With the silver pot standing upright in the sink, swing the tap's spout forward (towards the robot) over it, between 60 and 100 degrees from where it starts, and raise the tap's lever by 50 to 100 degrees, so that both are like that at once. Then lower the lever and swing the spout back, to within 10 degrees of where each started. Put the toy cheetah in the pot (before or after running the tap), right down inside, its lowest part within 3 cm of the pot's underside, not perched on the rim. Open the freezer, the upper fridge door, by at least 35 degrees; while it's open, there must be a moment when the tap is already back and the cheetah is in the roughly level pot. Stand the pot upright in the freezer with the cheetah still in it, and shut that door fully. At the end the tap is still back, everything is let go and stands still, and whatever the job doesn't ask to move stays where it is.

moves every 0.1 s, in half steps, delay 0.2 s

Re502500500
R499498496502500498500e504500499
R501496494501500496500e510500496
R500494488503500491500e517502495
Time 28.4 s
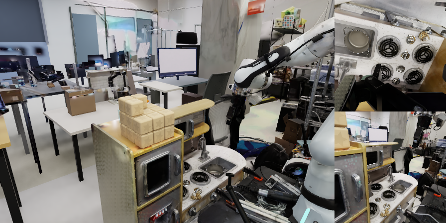C519 R586609513482598502443491418089e651500414

R501490484504502489500e527502491
R502486477506504487500e537504490
R504480473508504486500e549506488
R505478469510504486500e560508486
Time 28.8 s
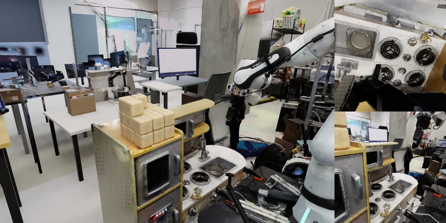C519 R586609512486599503443494418089e652500414

R506480464512506486500e569510490
R504482463514506487500e578514495
R501486461516506489500e584518502
R498490462519506491500e589522513
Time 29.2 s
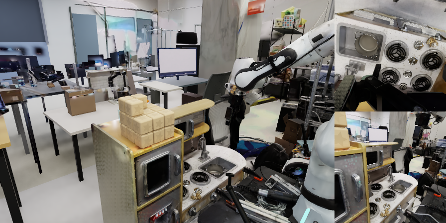C519 R585606510496599510442505419089e658501415

R492494465521506492500e592526525
R484498466524506496500e594532539
R476504468524506500500e592536551
R468512467525506504500e588542566
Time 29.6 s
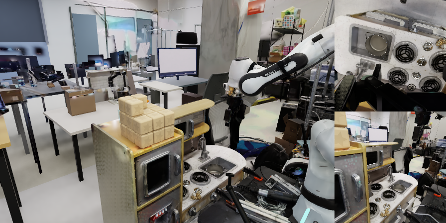C519 R584605507502598520441517421089e665503417

R458518467524504508500e583548579
R447524464524502512500e575554593
R436530460523500518500e565558605
R425536454522500523500e552564613
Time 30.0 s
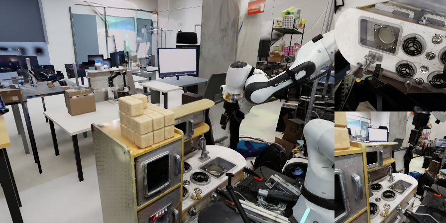C519 R579607505503594534440529426089e674507426

R416544447519498527500e539570621
R406548439517496530500e524574628
R398552428514494532500e510578630
R394554417510492535500e494580631
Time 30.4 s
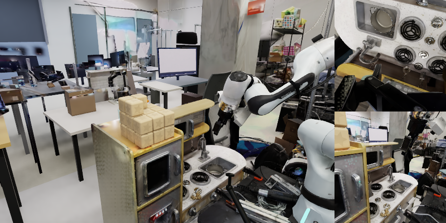C519 R565613499493587548437534430089e678515442

R393554407506490535500e481582627
R395556398502488538500e470584621
R398554390499488539500e461584614
R405554384496488537500e453584605
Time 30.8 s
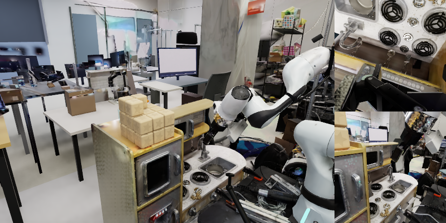C519 R549621487476581553436528428089e674523458

R413550381494488536500e447582596
R423546379492488534500e443578585
R431542384489488530500e444574575
R443538392488490526500e448568564
